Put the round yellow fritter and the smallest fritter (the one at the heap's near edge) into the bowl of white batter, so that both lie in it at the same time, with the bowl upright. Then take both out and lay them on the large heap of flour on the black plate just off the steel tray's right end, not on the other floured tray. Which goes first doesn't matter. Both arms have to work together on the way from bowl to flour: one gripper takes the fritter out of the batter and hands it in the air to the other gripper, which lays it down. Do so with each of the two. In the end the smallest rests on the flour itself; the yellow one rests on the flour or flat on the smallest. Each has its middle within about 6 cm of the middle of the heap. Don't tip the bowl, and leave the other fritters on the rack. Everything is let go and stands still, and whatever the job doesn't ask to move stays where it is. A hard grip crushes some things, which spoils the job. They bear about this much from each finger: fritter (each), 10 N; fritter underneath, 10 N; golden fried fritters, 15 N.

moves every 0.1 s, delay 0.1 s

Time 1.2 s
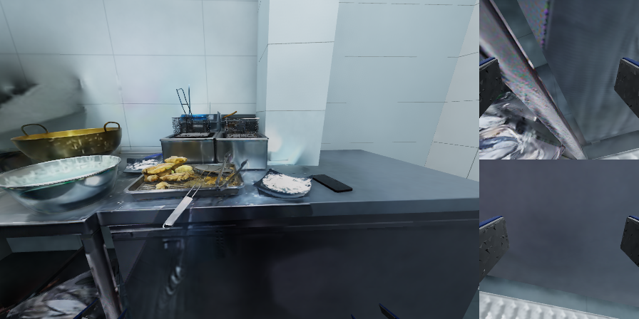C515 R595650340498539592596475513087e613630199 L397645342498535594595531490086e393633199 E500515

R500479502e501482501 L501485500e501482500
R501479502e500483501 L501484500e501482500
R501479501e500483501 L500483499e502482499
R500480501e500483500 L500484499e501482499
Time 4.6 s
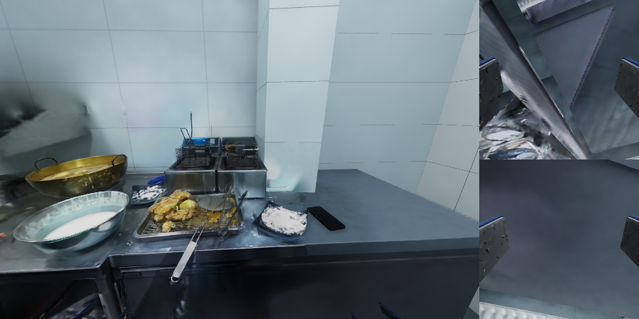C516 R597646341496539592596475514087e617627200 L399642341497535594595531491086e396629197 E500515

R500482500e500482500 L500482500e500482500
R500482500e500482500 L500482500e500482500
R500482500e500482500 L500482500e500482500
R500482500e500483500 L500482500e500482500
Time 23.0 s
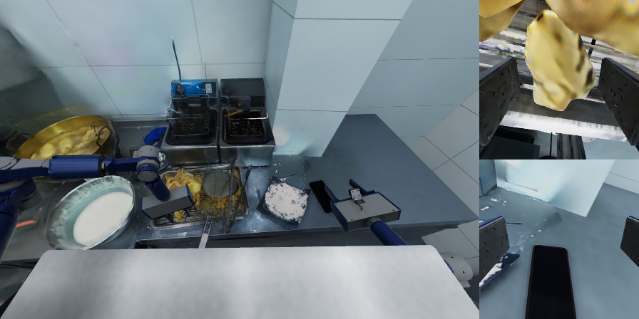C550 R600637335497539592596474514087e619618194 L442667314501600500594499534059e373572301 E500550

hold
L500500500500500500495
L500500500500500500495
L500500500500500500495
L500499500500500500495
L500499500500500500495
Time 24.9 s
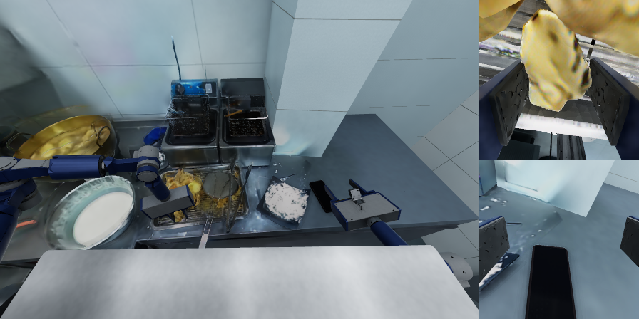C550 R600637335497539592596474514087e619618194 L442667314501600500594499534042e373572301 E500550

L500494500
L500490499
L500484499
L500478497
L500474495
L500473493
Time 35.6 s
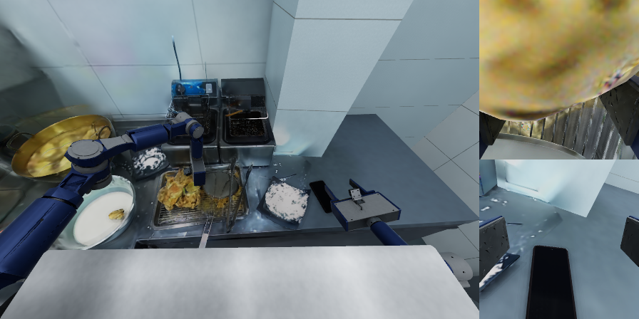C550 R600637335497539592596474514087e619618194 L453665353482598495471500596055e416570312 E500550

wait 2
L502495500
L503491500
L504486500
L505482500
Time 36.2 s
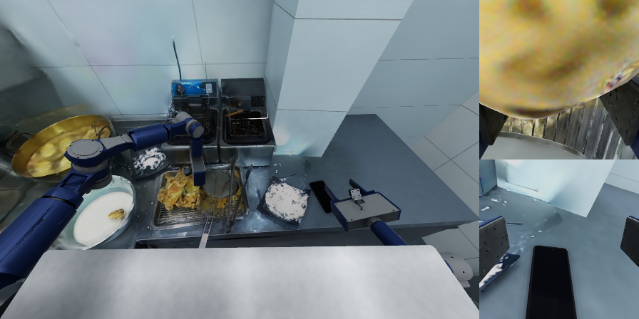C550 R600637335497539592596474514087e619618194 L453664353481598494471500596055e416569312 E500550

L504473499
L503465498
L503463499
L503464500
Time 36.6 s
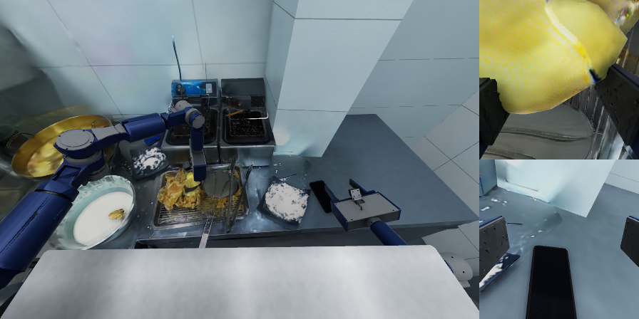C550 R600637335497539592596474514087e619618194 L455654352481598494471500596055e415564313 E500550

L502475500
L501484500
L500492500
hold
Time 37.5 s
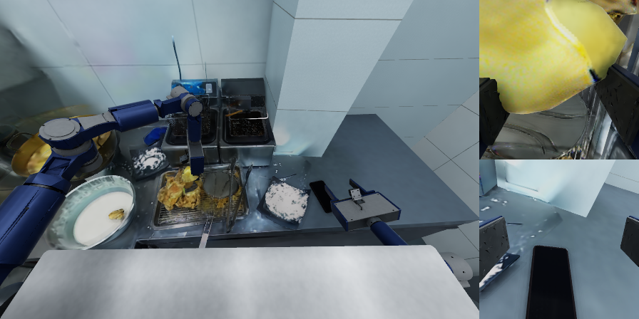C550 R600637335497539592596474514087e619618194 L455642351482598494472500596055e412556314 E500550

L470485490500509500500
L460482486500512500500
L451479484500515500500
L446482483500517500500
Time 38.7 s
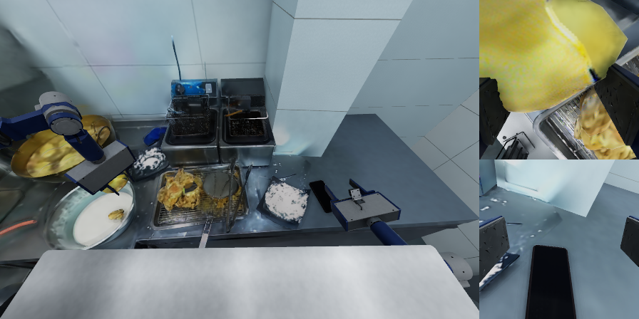C550 R600637335497539592596474514087e619618194 L393631328483598510553501585055e348554281 E500550

L444502480500522500500
L445503480500521499500
L447504480500520499500
L456514483500515500500
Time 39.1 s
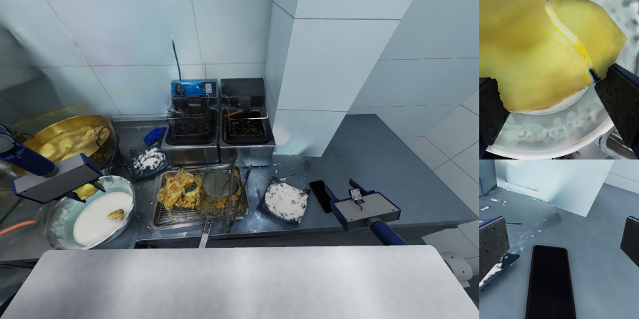C550 R600637335497539592596474514087e619618194 L369631320488598515579500561055e336559254 E500550

L466524487500511500500
L477534492500507500500
L486540495501503500500
L492543496
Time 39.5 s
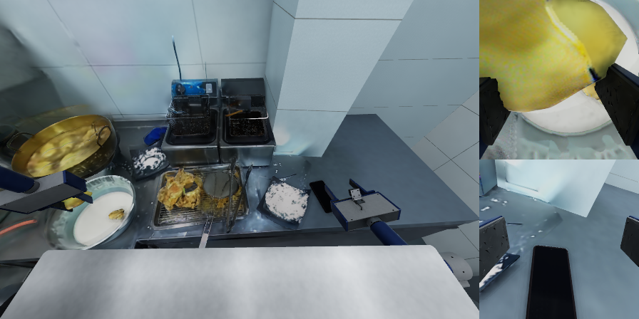C550 R600637335497539592596474514087e619618194 L357642316491598518588499548055e333562238 E500550

L497542499
L498533499
L499524499
L499517499
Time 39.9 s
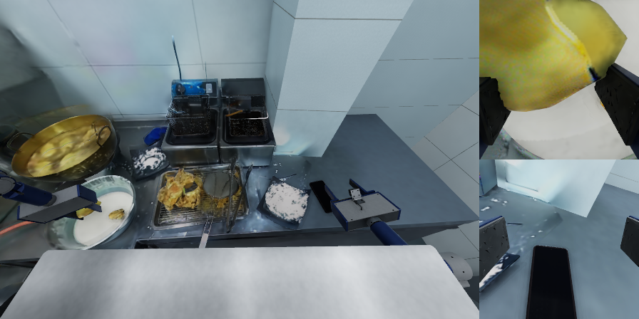C550 R600637335497539592596474514087e619618194 L355658315491598518588499548055e333563238 E500550

L500511500
L500508500
L500506500
L500503500
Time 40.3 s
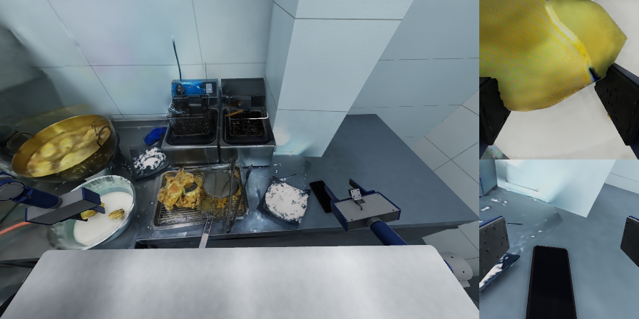C550 R600637335497539592596474514087e619618194 L355663315491598519588499548055e333563240 E500550

hold
hold
hold
L500500500500500500521
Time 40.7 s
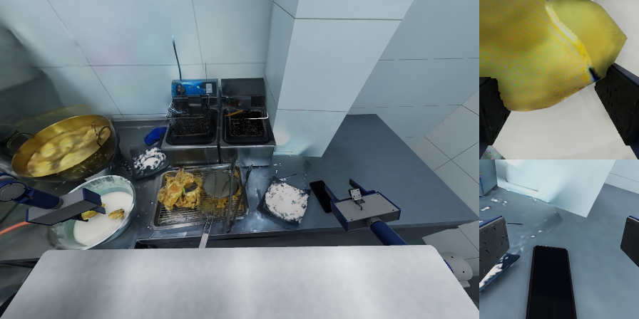C550 R600637335497539592596474514087e619618194 L355664315491598518588499548055e334563240 E500550

L500500500500500500521
L500500500500500500506
hold
hold
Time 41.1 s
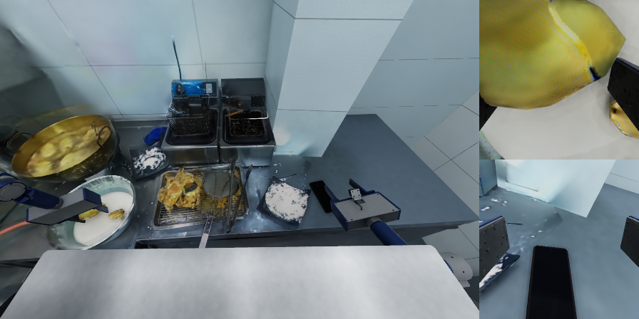C550 R600637335497539592596474514087e621617195 L355664315491598518588499548075e334563240 E500550

hold
R497499501499497500500 L501493499
R495498501498495499500 L501487498
R489496501495489498500 L502476496499499500500
R483494501493483497500 L504466494499498500500
R477491501492478495500 L507472496500491498495
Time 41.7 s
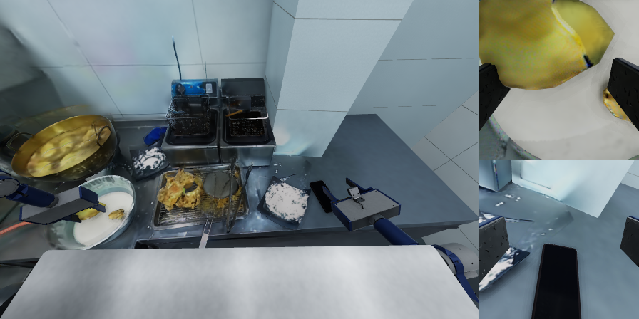C550 R596637335486544589593474527087e633614201 L355657314491598517588500548075e333563239 E500550

R474491501490475495500e567469555 L509482498499485497495
R473491501489474496500e559462562 L512491500498479496495
R474490501489475496500 L514498502497474496495
R474490501490475495500 L515501503497473495495
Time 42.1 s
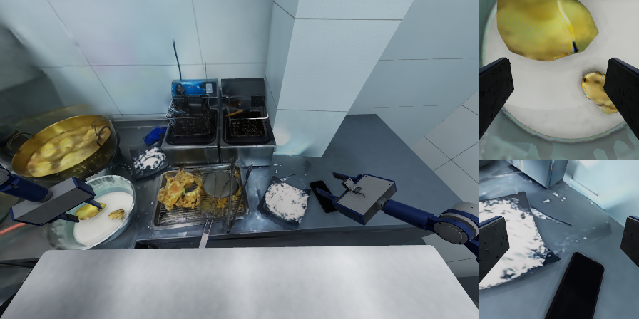C550 R585633335460558571575476562087e659600224 L360650312492599513571497571068e334562241 E500550

R474489501490474496500 L516501503497473495495
R476490500489474495500 L515500502496473495495
R477491499489475495500 L515500503497473495495
R473486502489473495500e465535559 L515501503497474496495
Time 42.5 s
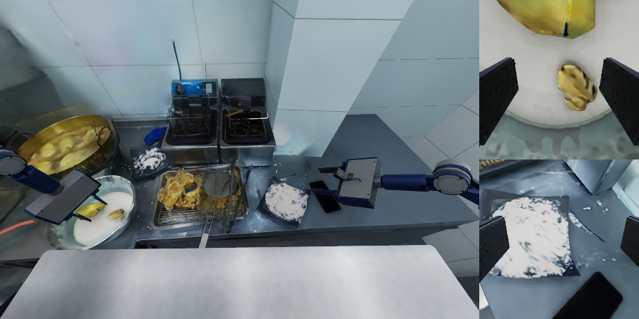C550 R576630335443570543545484588087e669581252 L366651314496600505534497594061e335562249 E500550

R467483501489472497500e455534569 L514501502497475496495
R473483504492477498500 L510509501498483497500
R478490501492482498500 L506517501499490498500
R485492501495488498500 L503518500499495499500
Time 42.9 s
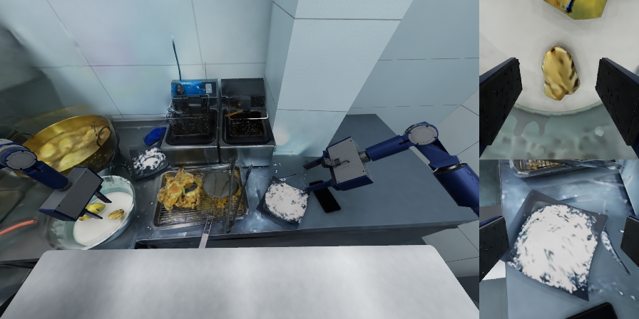C550 R565625335437578508509497600087e654591275 L371653315500600501503499600056e336562254 E500550

R490494501497492499500 L501515500
R496498501499496500500 L500508500
hold
hold
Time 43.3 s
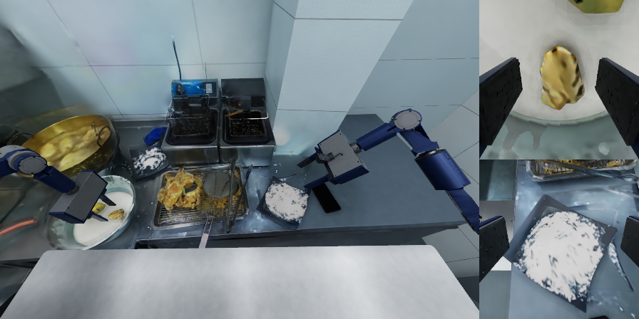C550 R561624335438579499499501600087e647591284 L372658315501600500500500600056e336563256 E500550

hold
L501504500
L501508500501499500500
L500512501
L500515501
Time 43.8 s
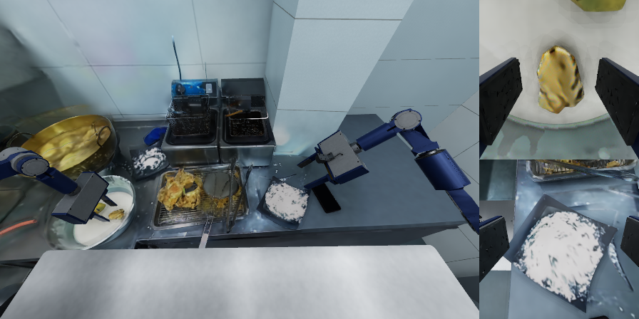C550 R561624335438579499499501600087e647591284 L372660316501600501499499600056e336564256 E500550

L500513500
L500510499
L500508499
L500506500
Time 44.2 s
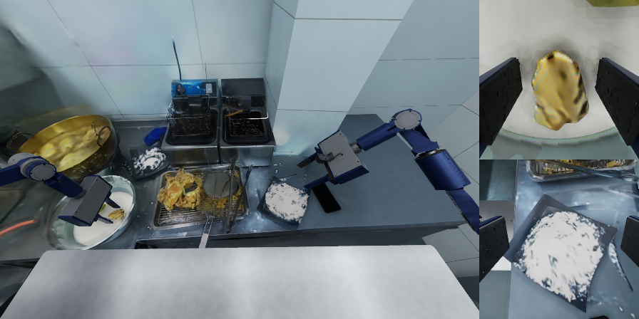C550 R561624335438579499499501600087e647591284 L372665316501600501499499600056e337565257 E500550

L500503500
hold
hold
hold
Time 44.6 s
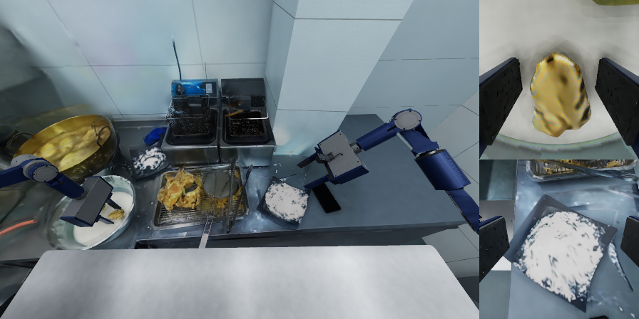C550 R561624335438579499499501600087e647591284 L372667316501600501499499600056e337565257 E500550

L500499500500500500495
L500499500500500500495
L500500500500499500495
L500500500500500500495
L500499500500500500495
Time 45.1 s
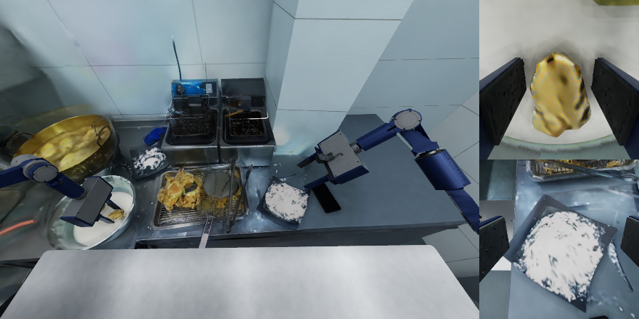C550 R561624335438579499499501600087e647591284 L372667316501600501499499600049e337565257 E500550

L500499500500500500495
L500500500500500500495
L500500500500500500495
L500500500500500500495
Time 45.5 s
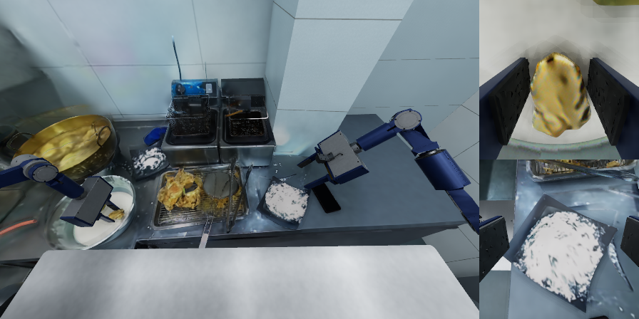C550 R561624335438579499499501600087e647591284 L372667316501600501499499600041e337565257 E500550

L500500500500500500495
L500500500500500500495
L500500500500500500495
hold
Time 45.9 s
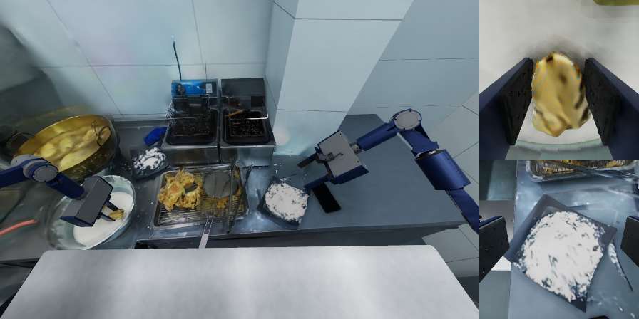C550 R561624335438579499499501600087e647591284 L372667316501600501499499600035e337565257 E500550

hold
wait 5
L500494500500500500495
L500489500500500500508
L500481501
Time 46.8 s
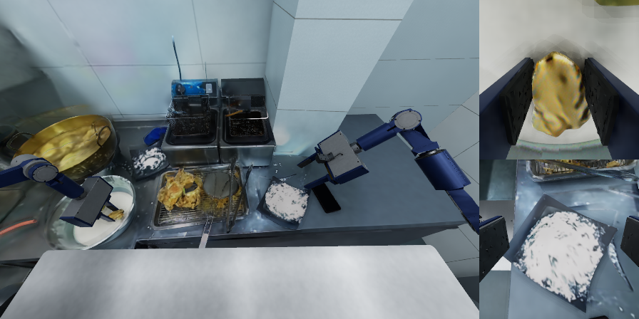C550 R561624335438579499499501600087e647591284 L372666315501600500499500600035e337565257 E500550

L500473500
L500478500
L500486501
L500493501
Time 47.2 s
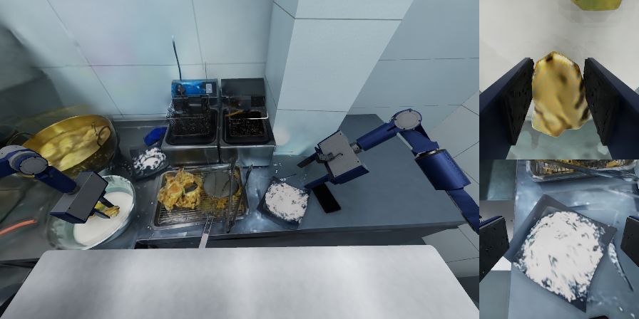C550 R561624335438579499499501600087e647591284 L372658315501600501500499600035e336563256 E500550

L499498500
hold
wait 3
R494499498 L501493500
R489498497 L502487500
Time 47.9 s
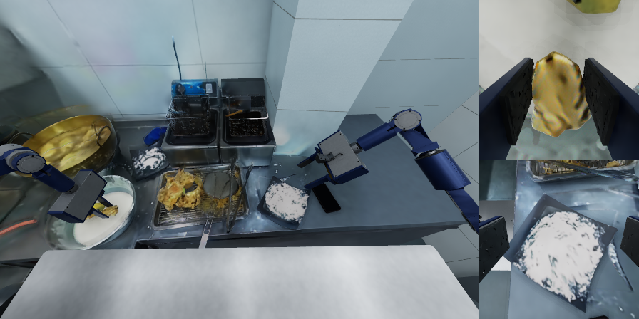C550 R561624335438579499499501600087e646591284 L372656315501600500499500600035e336563255 E500550

R476496495500501498500 L505473501
R465495493500501497500 L507460500
R460494492501500497500 L518456501
R458494491500500497500 L528456501
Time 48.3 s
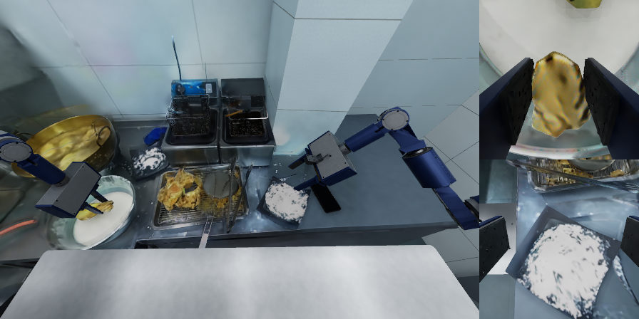C550 R550623333441581499501501600087e640592289 L375643315500600500499500600035e336561257 E500550

R457494491500500497500 L543468502
R456494491 L555478502
R457493490500500498500 L560484502
R457493490500500497500e457501518 L560487502
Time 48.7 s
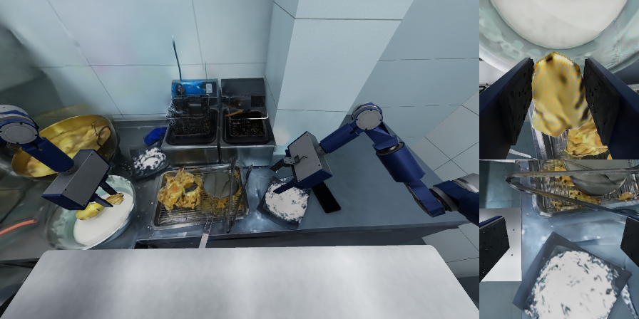C550 R532620329444583500501502600087e626593298 L394630316501600500498500600035e341556269 E500550

R457493491501500497500e454500517 L561489502
R456493490500500497500 L561490501
R457494490500500497500 L562492501
R455493490501500497500 L562493501
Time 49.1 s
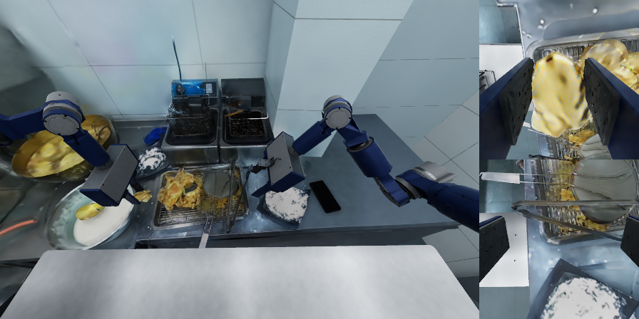C550 R513618324448586500502501600087e607592304 L420626316500600500498500600035e355550289 E500550

R456493490501500497500 L563495501
R456493489500500498500 L563496500
R459494491500500498500 L562498500
R460493491500500498500 L561499501
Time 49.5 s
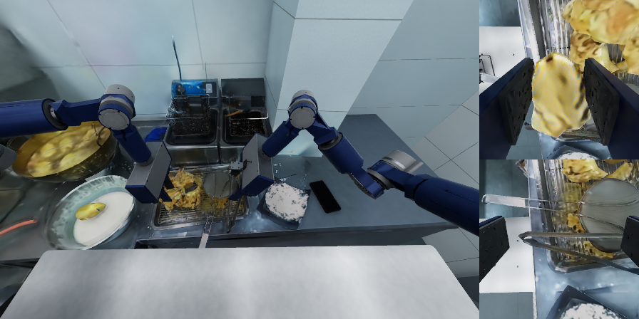C550 R495616320452588501503501600087e590588308 L447624317501600500499500600035e377545305 E500550

R472495493 L555500501
R482496494500500499500 L547500500
R492499498 L532500499
R498499500e495502498 L519500499
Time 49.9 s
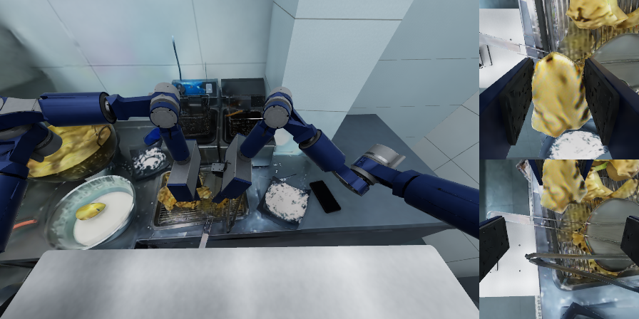C550 R485614318454589501504501600087e579584308 L467623318501600500499500600035e396543312 E500550

L508500499
hold
hold
hold
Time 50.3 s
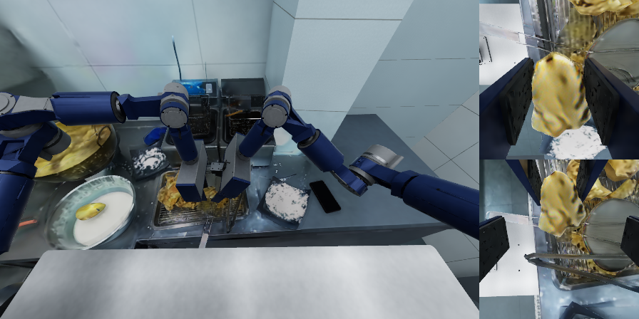C550 R485614318455589502504500600087e578584307 L473623318501600500499500600035e401542313 E500550

R498503500500499500470
R496507499500499500470
R493513499500499500490
R491518499
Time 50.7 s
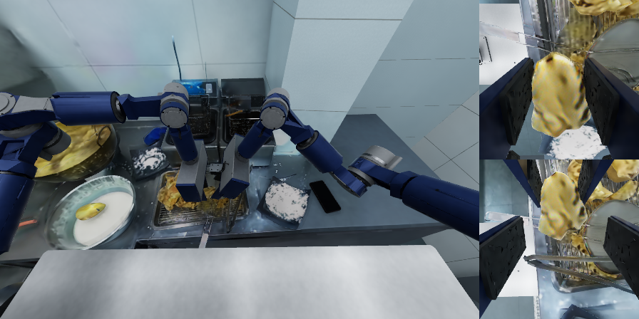C550 R483616318455589501503500600059e577585307 L473623318501600500499500600035e401542313 E500550

R493515499
R495510500
R497507500
R498505500
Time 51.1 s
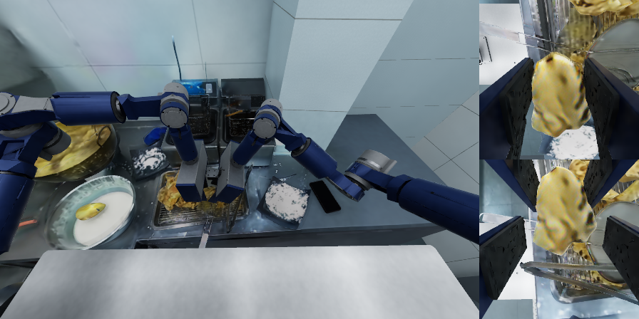C550 R481621318455589501502500600058e576587306 L473623318501600500499500600035e401542313 E500550

R498502500
hold
hold
hold
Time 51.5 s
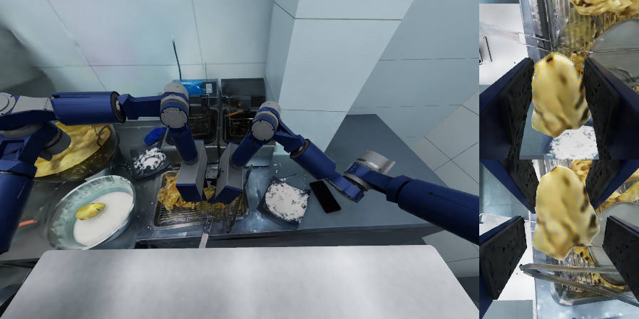C550 R480623318455589501502500600058e576588305 L473623318501600500499500600035e401542313 E500550

hold
R500500500500499500495
R500500500500499500495
R500500500500500500495
R500500500500500500495
R500499500500500500495
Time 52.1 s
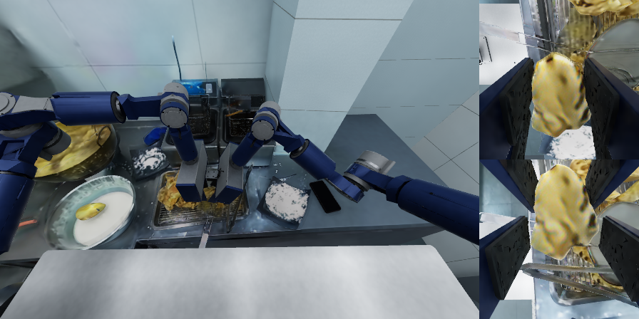C550 R480623318455589501501500600053e576588305 L473623318501600500499500600035e401542313 E500550

R500499500500500500495
R500500500500500500495
R500500500500500500495
R501500500500500500495
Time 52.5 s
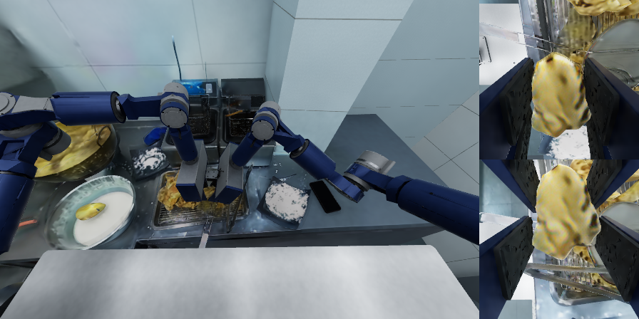C550 R480623318455589501501500600046e576588305 L473623318501600500499500600035e401542313 E500550

R500500500500500500495
hold
hold
R500499500500500500508
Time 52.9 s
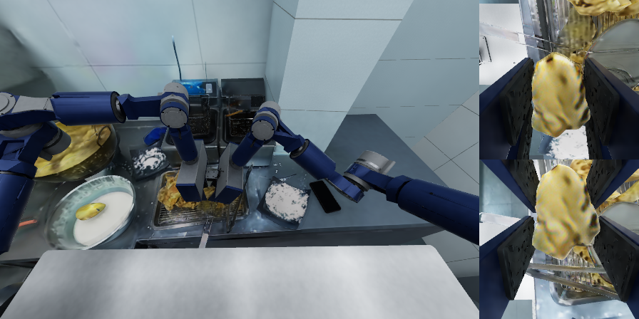C550 R480623318455589501502500600044e576588305 L473623318501600500499500600035e401542313 E500550

hold
hold
hold
hold
L500500500500500501523
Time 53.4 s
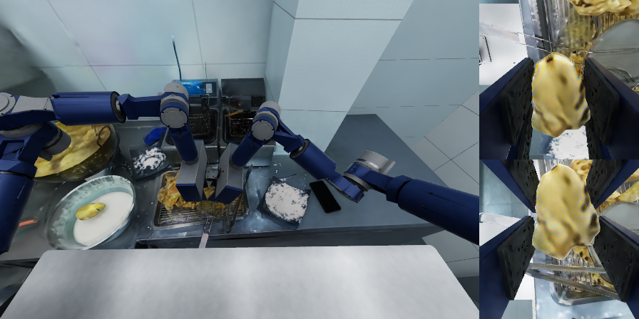C550 R480623318455589501502500600044e576588305 L473623318501600500499500600035e401542313 E500550

L500500500500500501523
L501499500500500500506
hold
hold
